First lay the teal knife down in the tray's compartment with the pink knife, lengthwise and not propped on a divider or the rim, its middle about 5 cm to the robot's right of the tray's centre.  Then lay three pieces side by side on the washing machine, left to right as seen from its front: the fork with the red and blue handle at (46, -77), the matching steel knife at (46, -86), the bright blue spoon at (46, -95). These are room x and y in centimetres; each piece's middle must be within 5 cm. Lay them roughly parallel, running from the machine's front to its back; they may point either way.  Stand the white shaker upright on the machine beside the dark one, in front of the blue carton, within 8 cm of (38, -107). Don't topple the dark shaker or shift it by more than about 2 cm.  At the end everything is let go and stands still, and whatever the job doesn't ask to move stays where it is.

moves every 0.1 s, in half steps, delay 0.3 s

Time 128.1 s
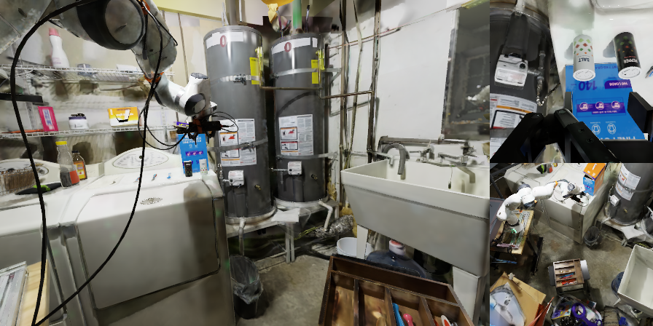C510 R443515503482577562404500471055e430440353

R501490506
R501494504
R501498504
hold
hold
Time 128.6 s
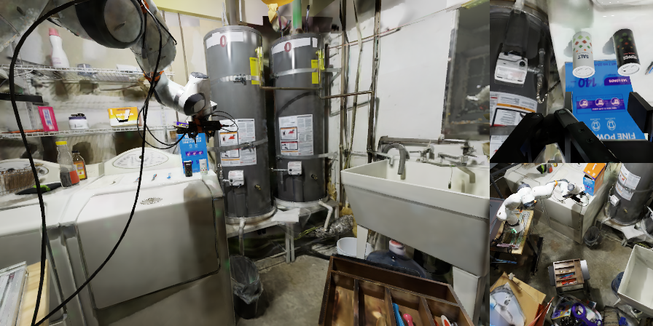C510 R443513504481576563404500472055e430439353

hold
hold
hold
hold
hold
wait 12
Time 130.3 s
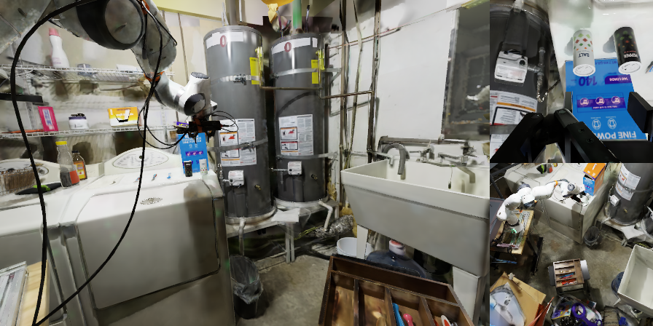C510 R443513504481575563404500472055e430440353

done
